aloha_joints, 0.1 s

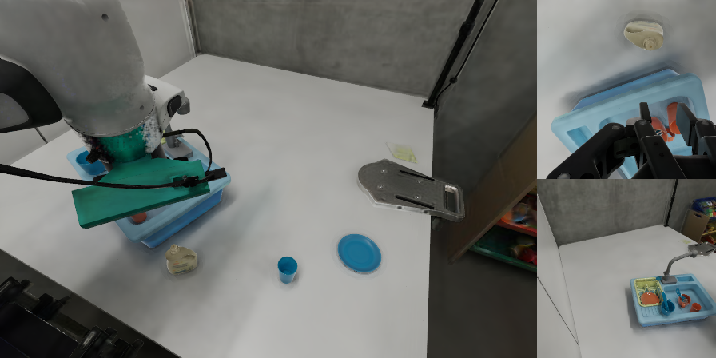R joints 55 7 -64 -154 50 156 -100, 413 -66 210, 15 20 -97, -73 68 3, 31. Camera 213 -364 567, 65 28 -71, 40 -92 1
[0.959, 0.114, -1.115, -2.690, 0.866, 2.730, -1.747, 0.35]

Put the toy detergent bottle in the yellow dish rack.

[1.006, 0.220, -1.081, -2.705, 0.985, 2.795, -1.429, 0.57]
